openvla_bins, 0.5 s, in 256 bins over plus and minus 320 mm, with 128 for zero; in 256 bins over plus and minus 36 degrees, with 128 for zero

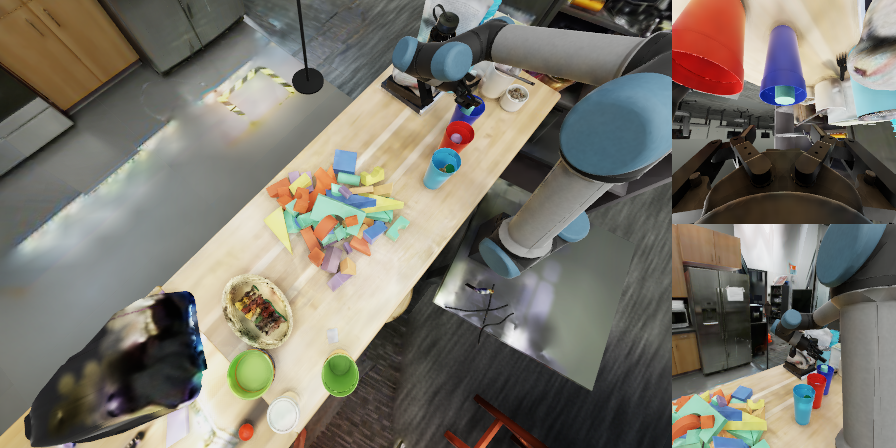R 418 -401 864, 86 9 50, -7 -95 30, 85. Camera 917, 0 -30 -95

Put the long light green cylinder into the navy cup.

127 128 127 128 128 128 255
